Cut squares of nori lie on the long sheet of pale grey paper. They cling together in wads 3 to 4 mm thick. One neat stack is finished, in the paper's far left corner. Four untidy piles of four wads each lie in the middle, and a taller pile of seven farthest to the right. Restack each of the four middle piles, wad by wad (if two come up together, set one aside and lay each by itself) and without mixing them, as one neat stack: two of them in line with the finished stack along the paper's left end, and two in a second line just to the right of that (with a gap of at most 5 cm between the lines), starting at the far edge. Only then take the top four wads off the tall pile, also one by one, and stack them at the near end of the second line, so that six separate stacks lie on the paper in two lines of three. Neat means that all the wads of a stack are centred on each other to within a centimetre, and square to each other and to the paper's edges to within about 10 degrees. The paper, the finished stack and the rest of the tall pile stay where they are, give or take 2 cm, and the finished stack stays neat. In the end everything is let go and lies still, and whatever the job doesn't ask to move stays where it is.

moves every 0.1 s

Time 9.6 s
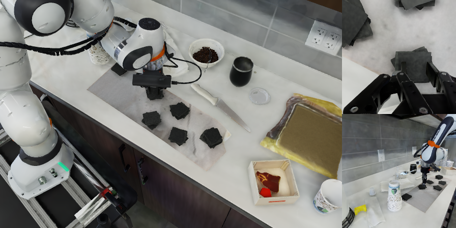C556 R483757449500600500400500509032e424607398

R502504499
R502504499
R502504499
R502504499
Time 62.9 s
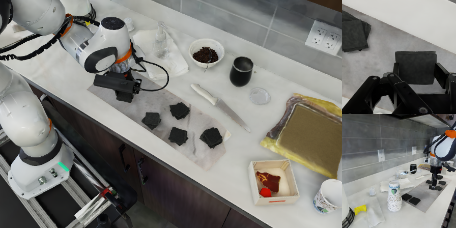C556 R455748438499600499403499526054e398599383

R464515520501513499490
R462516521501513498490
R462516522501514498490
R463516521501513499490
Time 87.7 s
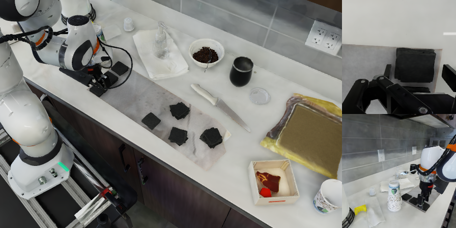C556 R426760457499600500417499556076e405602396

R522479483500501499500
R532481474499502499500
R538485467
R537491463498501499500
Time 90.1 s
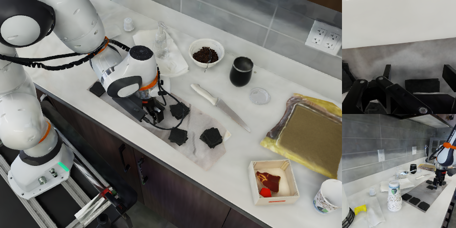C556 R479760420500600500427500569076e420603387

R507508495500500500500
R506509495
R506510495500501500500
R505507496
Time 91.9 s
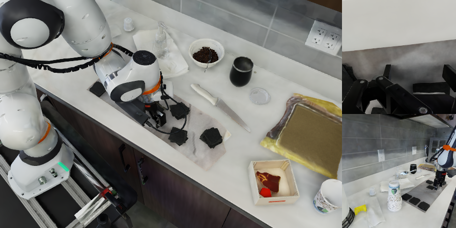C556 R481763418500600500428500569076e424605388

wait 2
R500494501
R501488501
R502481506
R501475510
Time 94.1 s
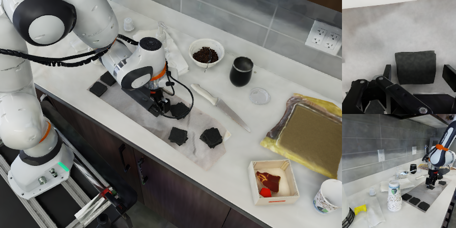C556 R485763433500600500428500569076e428607392

R500502501
R501501501
hold
hold
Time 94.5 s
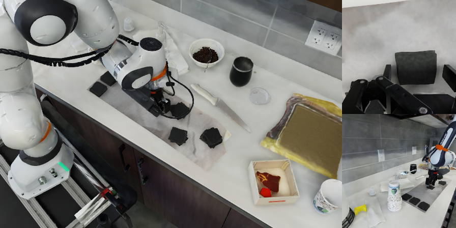C556 R485763433500600500428500569076e428607393

R500500501499500500460
R499500501500500500460
R499500500500500500460
R500500499500500500460
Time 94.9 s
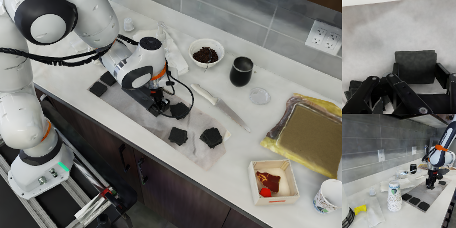C556 R485763433500600500428500569054e428607393

R500496499500500500460
R500492499500500500460
R489486507500498500460
R477481516500496500460
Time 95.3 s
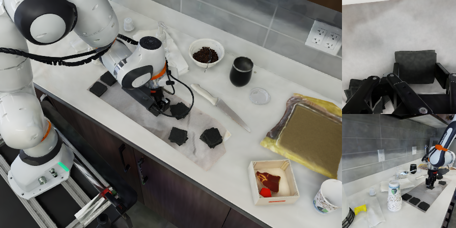C556 R485762434500600500427500569054e427607393

R476481515500496501490
R467479517500496501490
R464479516499496501490
R463480515499497501490
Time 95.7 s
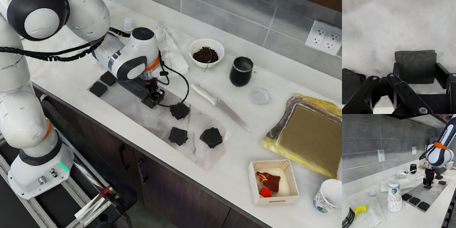C556 R479759441501600500424501565054e423605394

R468482510
R468473509500497501490
R467463510500495501490
R473466506499496501490
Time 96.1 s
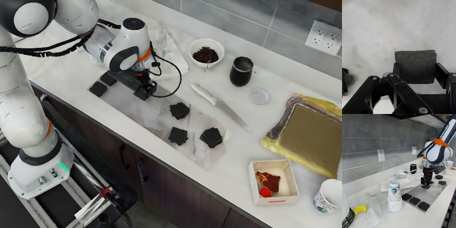C556 R472753447501600500422500562054e416603393

R480474500499496501490
R486484494
R490492491
R490496491
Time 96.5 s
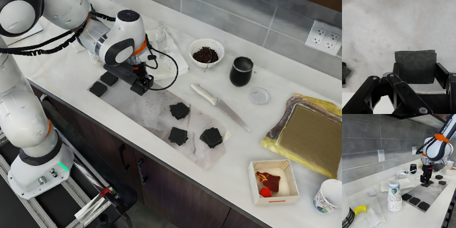C556 R469749448501600500421501561054e411601390

R491497492
R493496494
R496496496
R499496497
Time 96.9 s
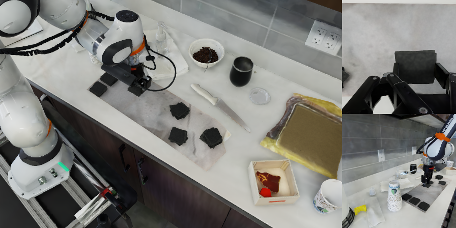C556 R467749447500600499420500560054e409601390

R501498498
R502500499
hold
hold
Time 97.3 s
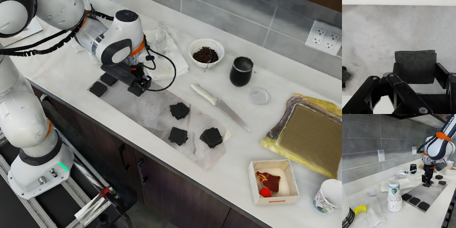C556 R467748446500600499420500560054e408601389

hold
R500502501
R500502501
hold
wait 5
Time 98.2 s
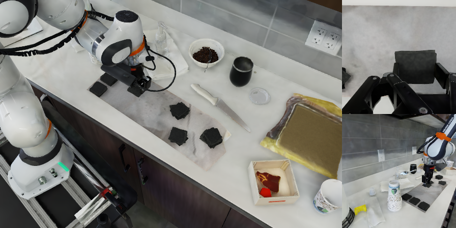C556 R467748446499600499420500560054e408601389

R501500502
R502499502
R502499502
R488501506
R474502509
R461504512
R452505512
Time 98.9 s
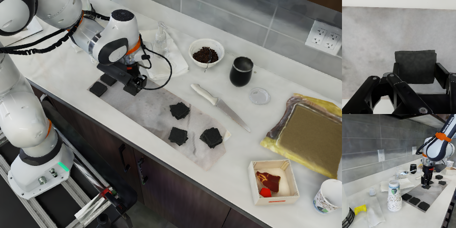C556 R461750449498600499419499559054e407601390

R449504511501502498490
R449502510501503498490
R451501508501503498490
R452501507501503498490
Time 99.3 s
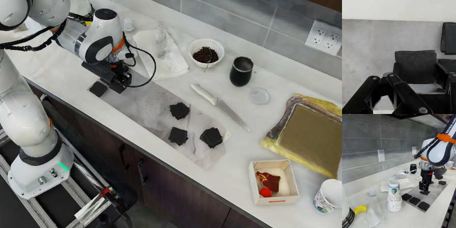C556 R446752453498600499419499559054e404600391

R453503507501503497490
R452506507501503497490
R466504504501503498490
R469507503501502498490
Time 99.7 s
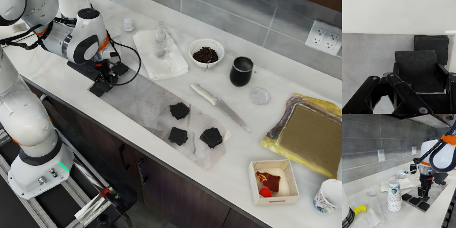C556 R434754456498600499419500559054e401600392

R470510504501503498490
R474515503501503498490
R478518502
R487515500
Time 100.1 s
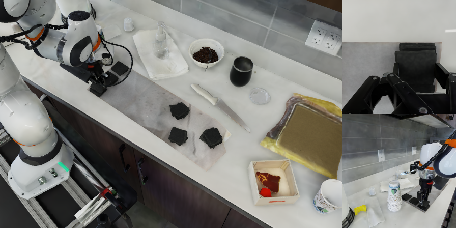C556 R428757458500600499420500560054e402601394

R493510499
R496505499
R498502499
hold
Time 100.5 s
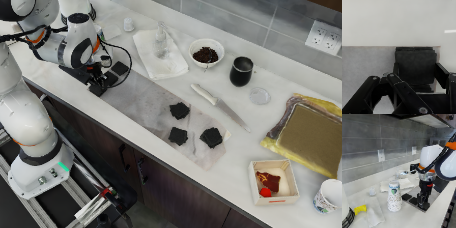C556 R426759458499600499420500560054e404601396

hold
hold
R499501498
R500501498
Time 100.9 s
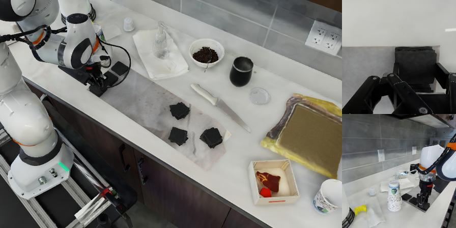C556 R426759458500600500421500561054e404601396

hold
hold
hold
R499500500500499500514
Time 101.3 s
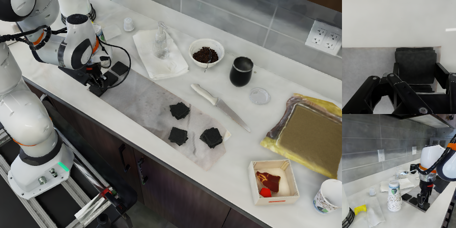C556 R426759457500600500421500561054e404601396

R499501500500499500512
R500495500500499500522
R502489500500500500516
R508482497500492501507
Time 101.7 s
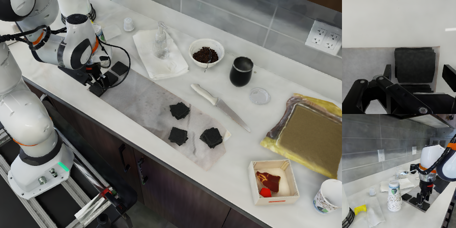C556 R426759458500600500421500561076e403601395

R515475495500483500500
R528475489499478500500
R537477485499477500500
R540481484499479500500
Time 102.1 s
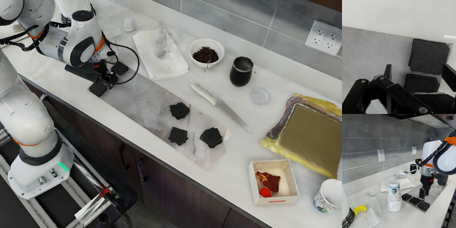C556 R432754456501600500412500547075e400600391

R543487483499480501500
R544491484499479501500
R545494484499480501500
R547495484498479501500
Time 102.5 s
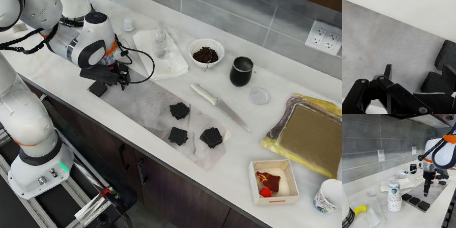C556 R446752450502600501404501528075e402600388

R548497484498479502500
R546499486498480502500
R547500486498479502500
R548501486498478502500
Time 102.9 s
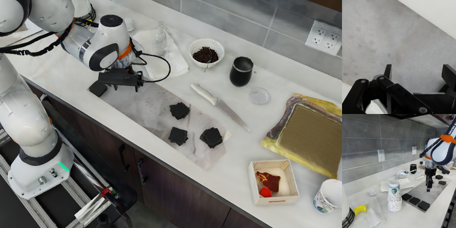C556 R459751446502600501400502509075e406600388

R547501486498479502500
R548501486498479502500
R549501485498479503500
R547500486498479503500
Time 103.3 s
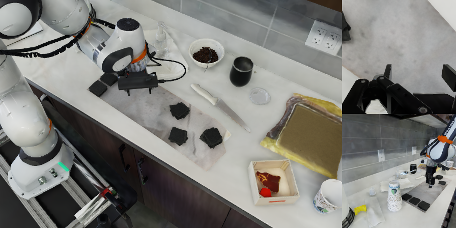C556 R472751441502600501401502490075e411601389

R549500486498479502500
R550501486498479502500
R547501486499479502500
R548501486499479503500
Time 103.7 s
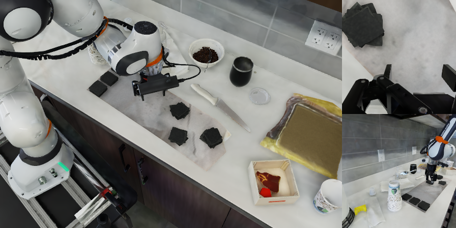C556 R485751437502600501404502471075e418603390

R549501485499478503500
R548501487499479503500
R546504488499478503500
R541507490499478502500
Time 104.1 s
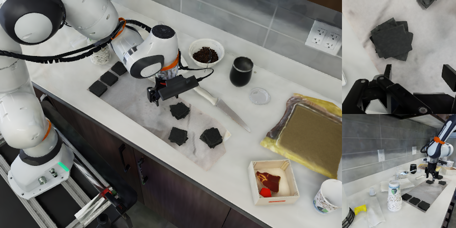C556 R498751432502600500412502453075e424605391

R534509492499480502500
R526512494499481503500
R520513496499481503500
R517513497500483503500
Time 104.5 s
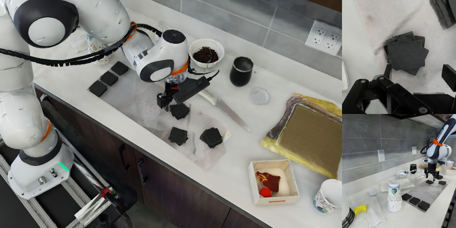C556 R504754430502600500420501440075e430608392

R514511498500485502500
R512508499500489502500
R509507501501492501500
R507507502501495501500
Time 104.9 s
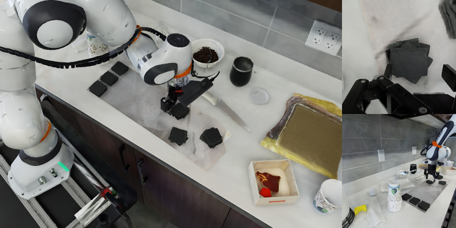C556 R506758429501600499427499431075e433610393

R506508503501496501500
R506509503501497501500
R507506503502497500500
R507504503502497500500
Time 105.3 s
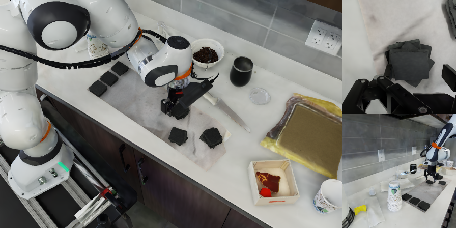C556 R506760429500600498428499431075e435611393

R507501503502497500500
R507499503
R507499503
R506499503
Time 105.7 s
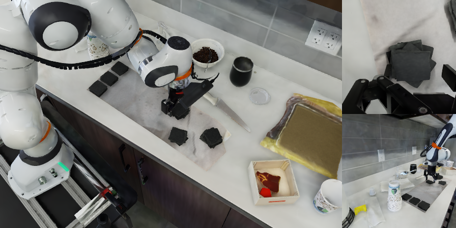C556 R506760429501600499429500430075e435611393

R505499502
R503500501
hold
hold
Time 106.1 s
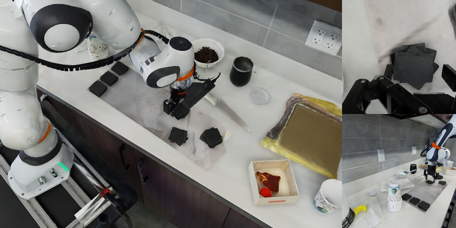C556 R508760429501600500430500429075e436612393

R498500502
R498500501
hold
hold
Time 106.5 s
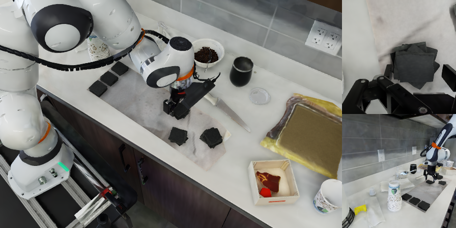C556 R508760430501600500430500429075e436612393

hold
R499499500499501501460
R499499500499501501460
R499499500499501501460
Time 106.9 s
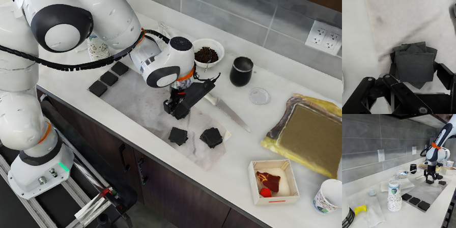C556 R508760430500600500430500429063e436612393

R499499500500501500460
R499496500500500500460
R499492500500500500460
R491488504500508500460
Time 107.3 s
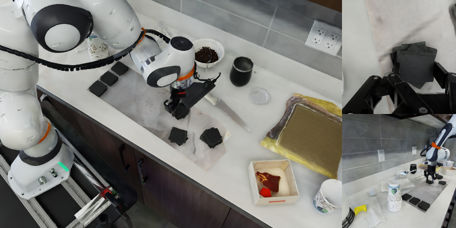C556 R508760430500600500429500430052e436612393

R483484508500517500460
R473481512499523500490
R465479514499527499490
R459479514499528499490
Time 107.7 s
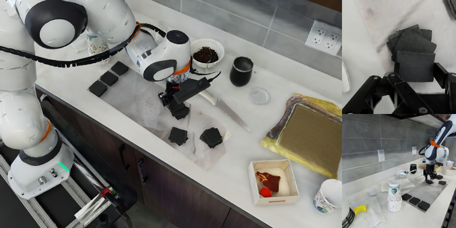C556 R503757435499600500416499446052e432610394

R459480510499526499490
R465483505499521499490
R467473504499522499490
R466463504499525499490
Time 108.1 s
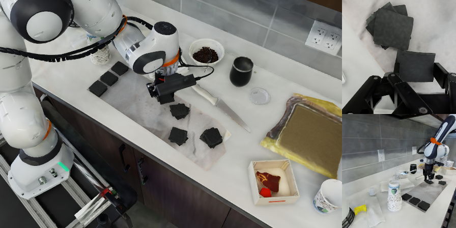C556 R494752439498600500406498466052e425606393

R473467502500520499490
R481475499500513498490
R487486495500507498490
R491494493500504499490
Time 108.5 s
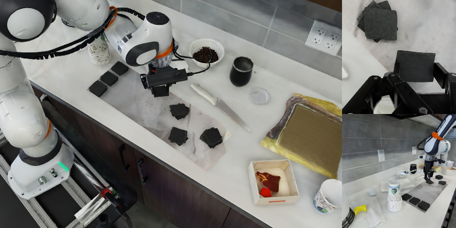C556 R489746441499600500403499477052e418603391

R493498493
R494498494
R495498496
R497497498
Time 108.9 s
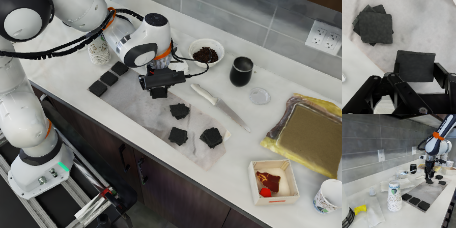C556 R488746439499600500402499479052e417603390

R499497500
hold
hold
R501501500
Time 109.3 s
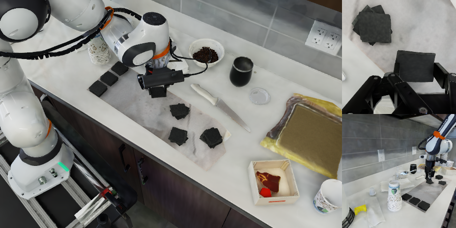C556 R487745439499600500402499479052e416602389

R501502500
R502502500
R502502501
R502502501
R501502501
R501502500
R501502500
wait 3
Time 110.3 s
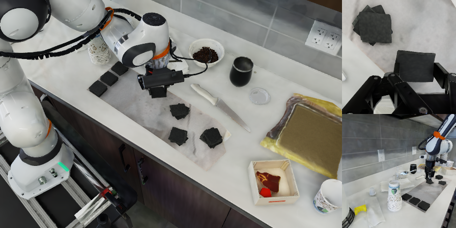C556 R488745439500600500402500480052e416602389

hold
hold
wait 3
R493504511499507500490
R485508521499515500490
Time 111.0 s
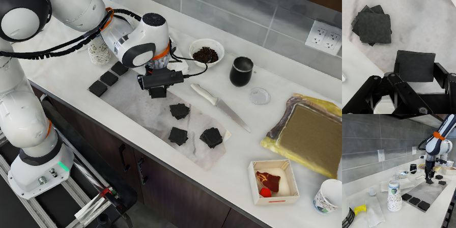C556 R487746440500600500402500483052e416603390

R477513531500521500490
R472516537500524500490
R471517537500525500490
R471517535500526500490
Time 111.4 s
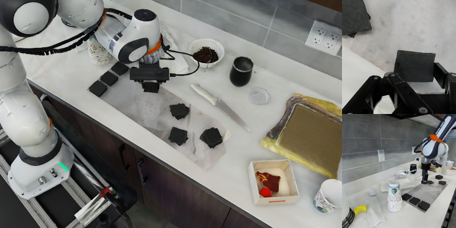C556 R479750450500600500400500505052e418604394

R472517534500526500490
R473517534500527500490
R473517535500527500490
R473516536500527500490
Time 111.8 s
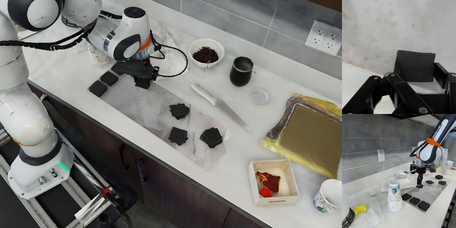C556 R471755460500600500405500531052e419606399

R475517535499526501490
R477518534499526501490
R484519525499519501490
R491520517500512500490
